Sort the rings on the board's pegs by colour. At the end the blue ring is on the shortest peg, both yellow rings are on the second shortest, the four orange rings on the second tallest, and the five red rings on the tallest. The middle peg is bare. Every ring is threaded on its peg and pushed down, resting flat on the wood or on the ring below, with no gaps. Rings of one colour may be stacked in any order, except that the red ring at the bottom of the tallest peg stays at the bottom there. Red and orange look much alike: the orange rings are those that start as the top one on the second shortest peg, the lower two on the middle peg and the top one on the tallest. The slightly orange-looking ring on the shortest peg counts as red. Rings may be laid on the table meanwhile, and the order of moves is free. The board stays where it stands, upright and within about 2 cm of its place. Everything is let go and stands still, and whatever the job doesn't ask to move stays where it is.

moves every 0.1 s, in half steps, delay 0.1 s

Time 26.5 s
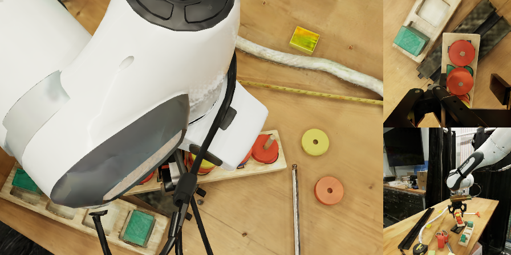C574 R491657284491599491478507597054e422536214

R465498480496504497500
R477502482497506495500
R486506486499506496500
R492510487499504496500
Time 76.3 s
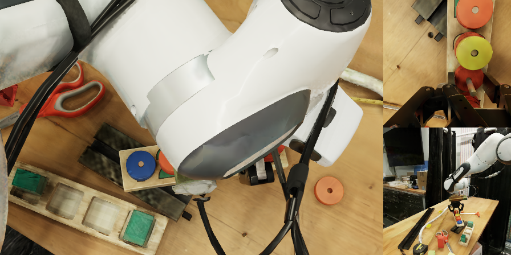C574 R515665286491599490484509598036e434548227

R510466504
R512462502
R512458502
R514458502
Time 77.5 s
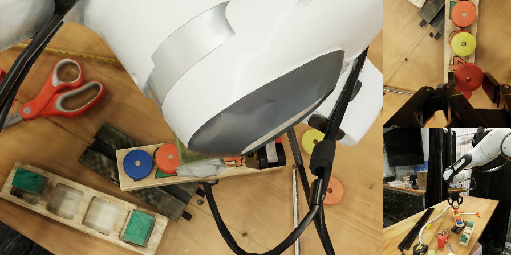C574 R515649289489599491484507598036e433545223

R558484505495500493490
R564504506495498495490
R564522506495498495490
R560530508495496495490
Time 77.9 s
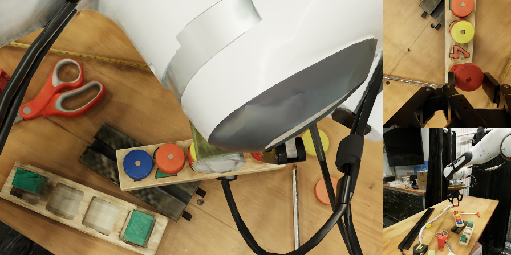C574 R520645289490599492485506599036e434545224

R549528510494494497490
R537526512496494497490
R527526510496496497490
R519526509
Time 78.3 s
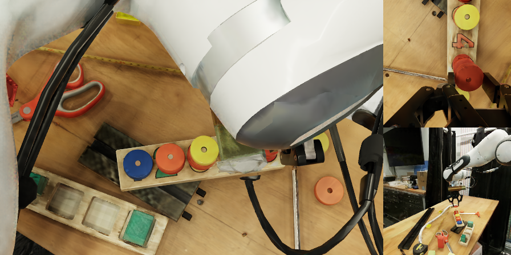C574 R525648289491599491485508599036e437549226

R517526507
R517528507
R517526509
R519522509
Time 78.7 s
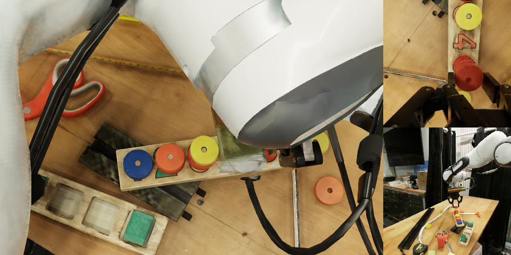C574 R524651288491599490485509598036e437550227

R519518509
R518514511
R518512511503496496490
R518512511503496496490
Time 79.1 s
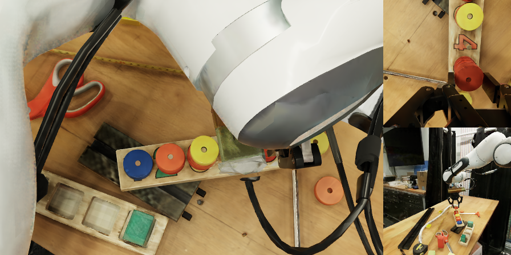C574 R524652288490599489485509598036e438550227

R518512511503496496490
R517510509
R511508508
R507504507
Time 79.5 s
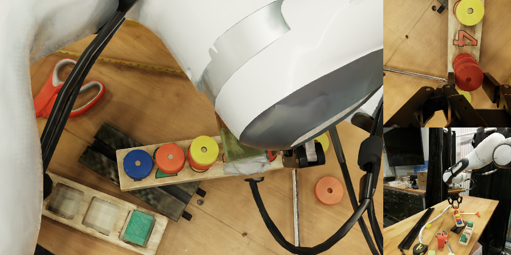C574 R526653289492599490484509598036e438551228

R503500505
hold
hold
hold
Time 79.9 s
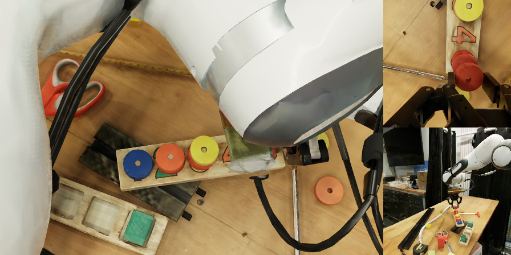C574 R527653290492599490483509598036e439552228

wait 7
R492502499
R486502500498502500490
R488502500
R488502498
R490502496
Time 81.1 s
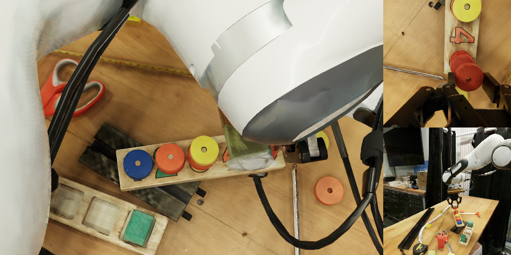C574 R527653290492599490483508598036e439552228

R491502494
R493502495
R493502495
R492500497
R494498497
R496496497
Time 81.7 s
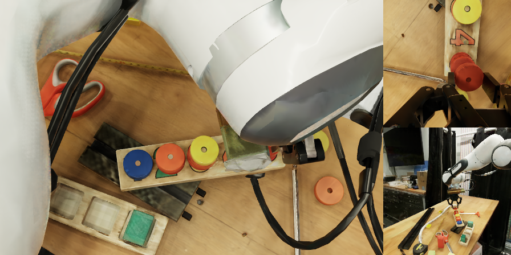C574 R526654290492599490483509598036e439552228

R499496496
R501496494
R503496494
R503498496
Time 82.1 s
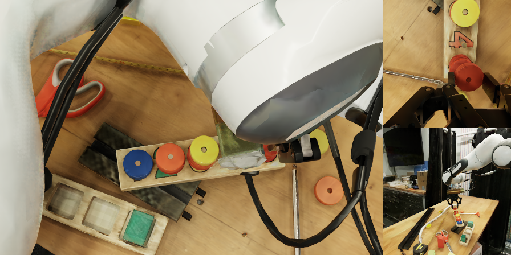C574 R525654290492599490484509598036e438551228

R502500498
R502500498
hold
hold
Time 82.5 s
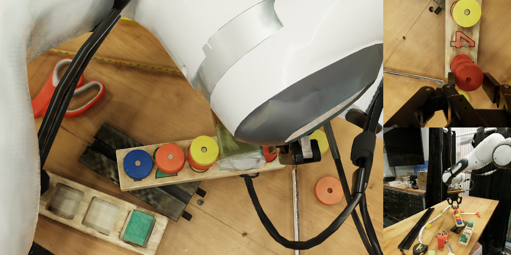C574 R525653290492599490484509598036e438551228

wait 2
R500506500
R498512498
R498512498
R498508500
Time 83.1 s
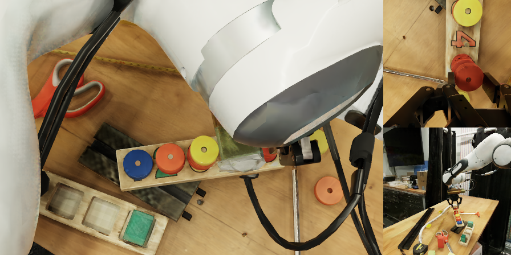C574 R525654289493599489484509598036e438551228

R500504500
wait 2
R502504500
R506508499
R507514497
R507520497
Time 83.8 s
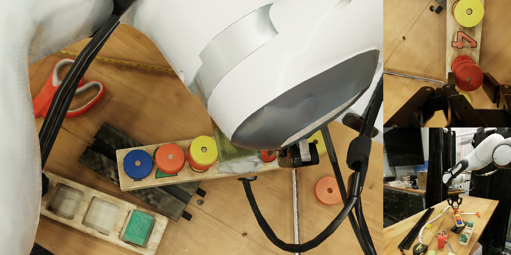C574 R525655289493599489484509598036e438551228

R507520497
R506520499
R506520501
R506516501
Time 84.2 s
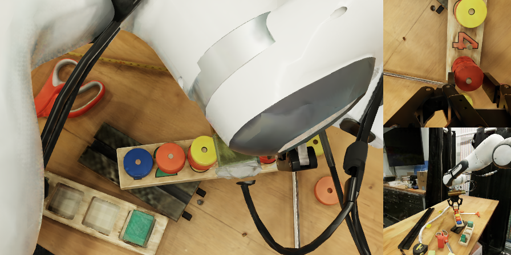C574 R525656288493599489485509598036e438551228

R508514503
R508512503
R508510503
R508510503
R508510503
R508510503
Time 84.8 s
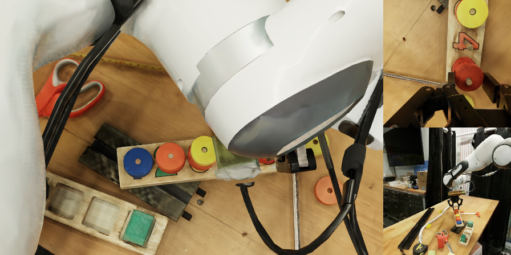C574 R525657288493599489485510598036e438551228

R507506505
R507502505
R505500505
R503500505
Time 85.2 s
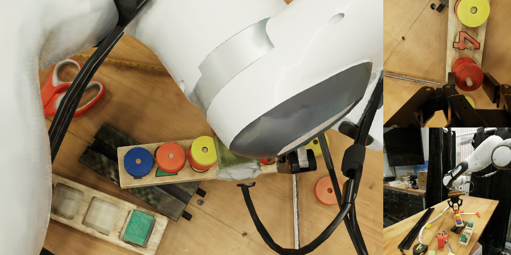C574 R526658288493599489485510598036e438552229

R501500504
hold
R497500504
R496498501
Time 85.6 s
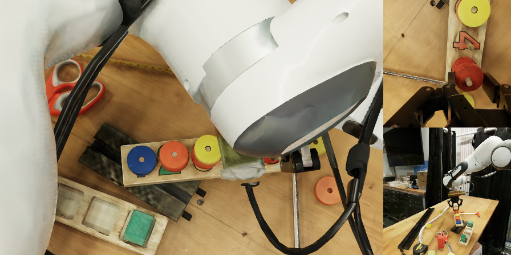C574 R526658288493599489484510598036e439552229

R496498501
R496498501
R496498499
R496498499
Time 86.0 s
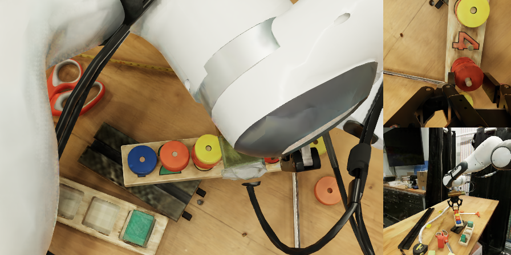C574 R526658289493599490484509598036e439552229

hold
hold
hold
R498500500500500500518
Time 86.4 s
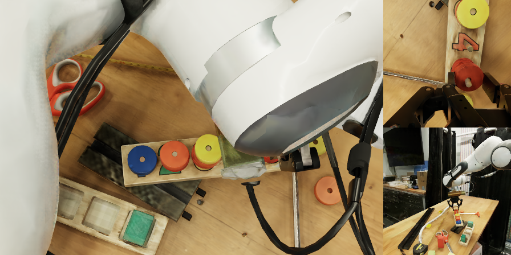C574 R526658289493599489484509598036e439552229

R498500500500500500518
R498500500500500500518
R498500500500500500511
R500492500
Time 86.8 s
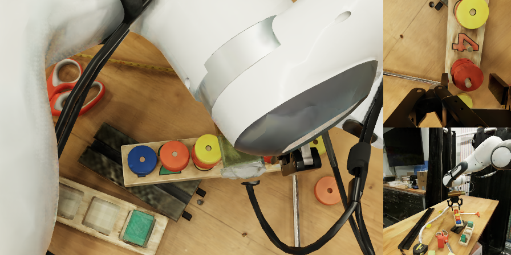C574 R526658289492599489484509598052e439552229

R500482500
R488470500
R474458498
R444458493500502500500
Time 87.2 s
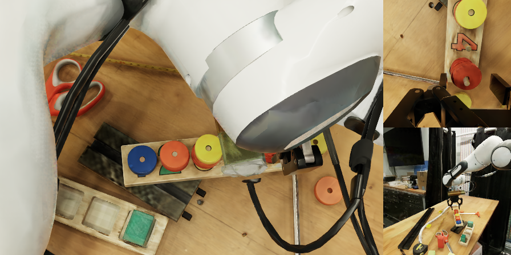C574 R526657289492599490484509598054e438552229

R419462489
R415472484498506498500
R405484476498508498500
R401492472497508495500
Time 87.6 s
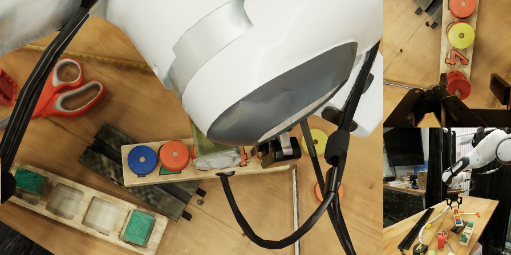C574 R517652290490599491483508598054e434547226

R400498467497508493500
R426498472497506491500
R434510473499506492500
R444518473499506492500
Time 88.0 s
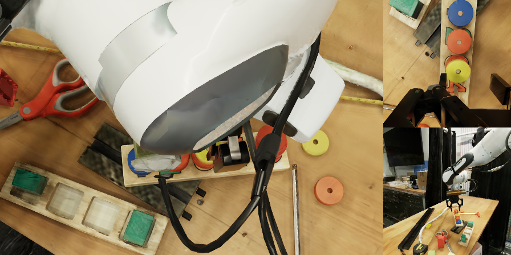C574 R505652289489599490485509599054e428542222

R450524473499506492500
R453524476499504492500
R459520479499504492500
R469512481499504492500
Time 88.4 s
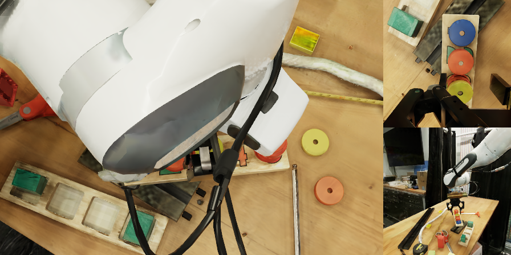C574 R499656287489599490486509599054e426540219

R479510482499504492500
R486510486499504492500
R490514486499504492500
R492516487499502492500
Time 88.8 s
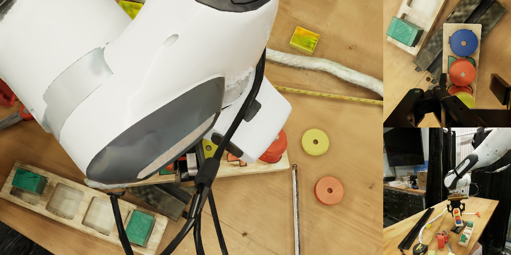C574 R496658286489599490487509599054e425539219

R494518489499502494500
R494516489499502494500
R497510491499502494500
R499508494499502492500
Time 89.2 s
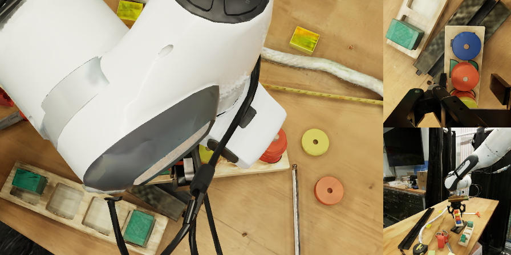C574 R495660285489599490487509599054e425539219

R499506496499502492500
R499506494499502492500
R499506494499502494500
R497502493499502494500
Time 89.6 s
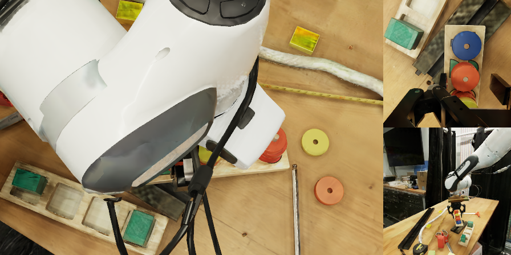C574 R496660285490599490487509599054e425539219

R497498495
R497496495
R499494496
R501494496
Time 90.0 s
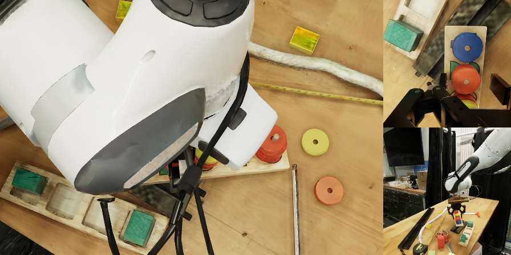C574 R495661285492599489488510599054e424538218

R503496496
hold
hold
hold
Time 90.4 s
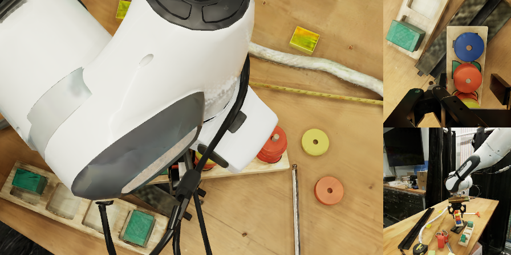C574 R495660284493599490488509599054e424538218

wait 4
R500500500500500502469
R498498498500500502469
R498498498500500502471
R498498500500500502480
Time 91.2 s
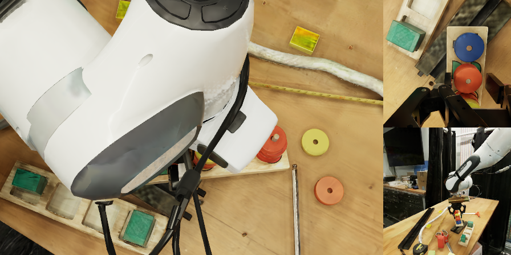C574 R495660284493599490488509599040e424538218

R496500499500500502487
R496500499500500502487
R496500499500500502487
hold
R496494497
R496490497497500504490
R498482498
R502474502
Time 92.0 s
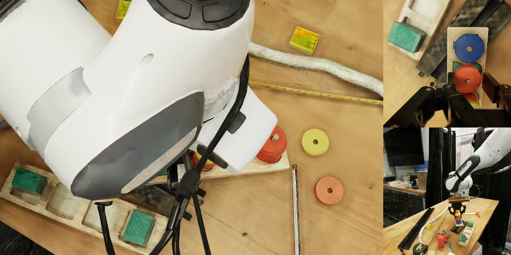C574 R495660284492599489488510599036e424538217

R503464505
R505458505
R505454505
R507452505
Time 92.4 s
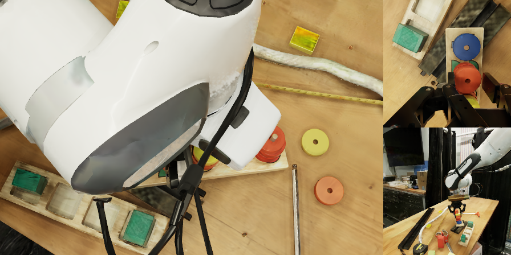C574 R495656284491599489488510599036e423537217

R507452505
R509454506
R521454509
R535452512501500496490
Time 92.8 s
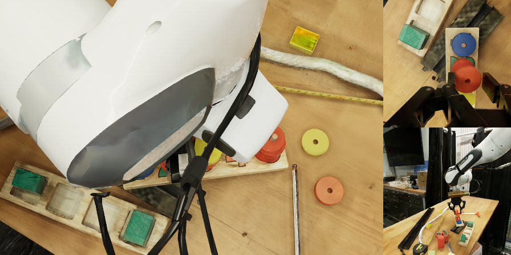C574 R495650285490599489488509599036e423536215

R563462514
R585472516
R581486513
R581512515
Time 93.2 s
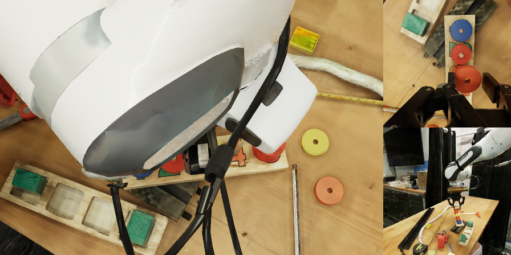C574 R501644286492599491489509599036e424537215

R572530516
R564538519
R558536520
R549530520
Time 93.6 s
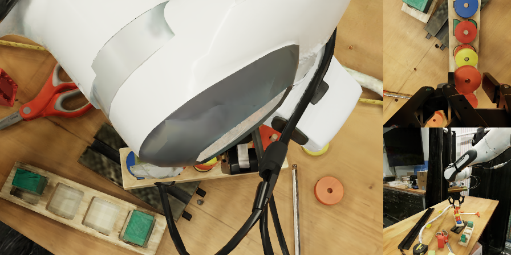C574 R510646286493599489489510599036e428540220

R538520518
R526518516
R516518513
R510520512
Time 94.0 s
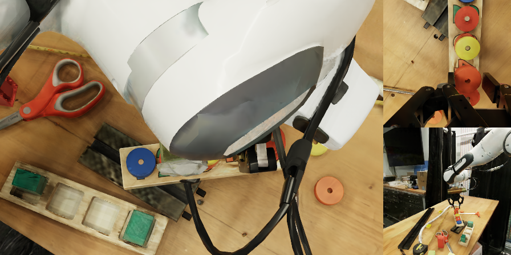C574 R514650287493599488489511599036e430543223

R510524512
R510526512
R510526512
R512520512506498501490
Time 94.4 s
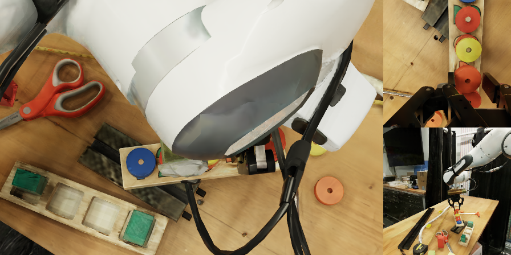C574 R514652286492599487489512599036e431544224

R512514512506498499490
R512510512506498499490
R512510512506498499490
R512510512506498501490
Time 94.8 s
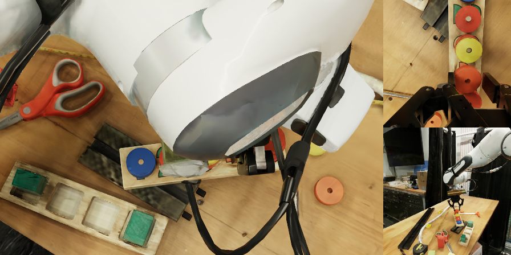C574 R514653286492599487489512599036e431545224

R510510512506498501490
R511508510
R507506507
R505502507
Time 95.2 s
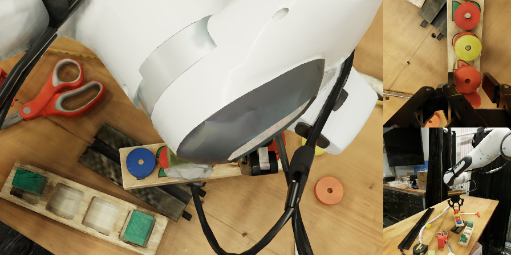C574 R515654287492599489488510599036e432545224

R503500507
R501498506
hold
hold
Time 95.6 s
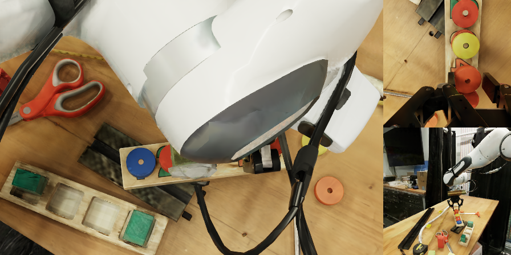C574 R516654288492599490488509599036e432545225

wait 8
R496502497500498500490
R498504498500496500490
R498504498
R498504498
R498502498
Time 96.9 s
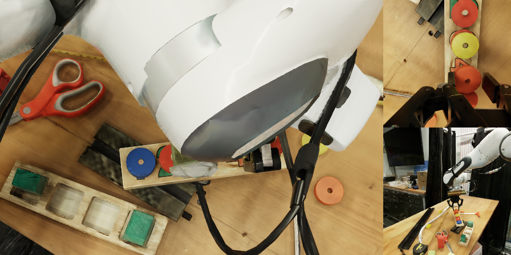C574 R516654288492599490487509599036e432545225

hold
hold
hold
hold
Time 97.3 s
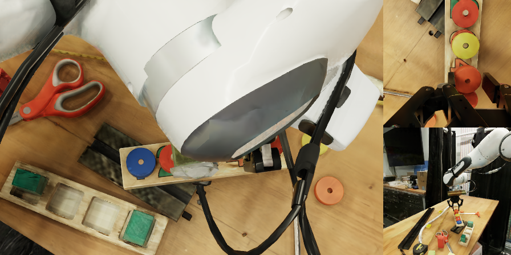C574 R516654288492599490486509599036e432546225

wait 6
R500504498
R498510498
R498510498
R498506498
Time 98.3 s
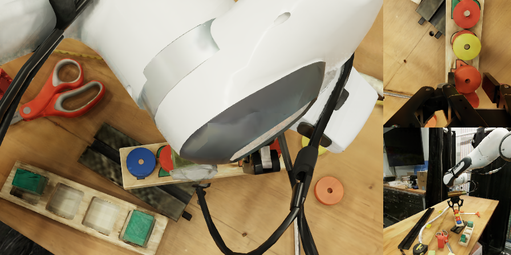C574 R515655288492599490486509599036e432546225

hold
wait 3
R500502498
R502506498
R501514496
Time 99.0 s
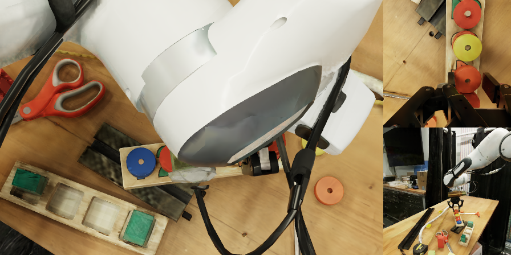C574 R515656287492599490486509599036e432546225

R501522494
R501528494
R501528496
R502528498
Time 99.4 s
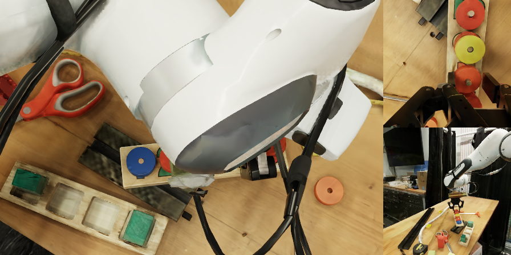C574 R515658287492599490486509599036e432546225

R502526498
R502526500
R502526500
R502522502
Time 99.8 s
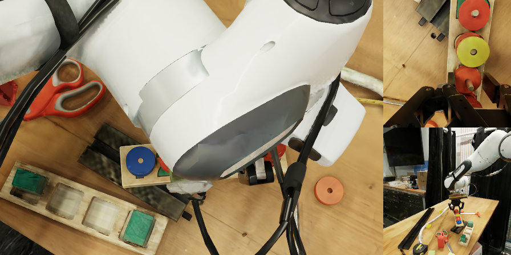C574 R515661286493599490486509599036e433546225

R504520503
R503516505
R503512505
R503508505
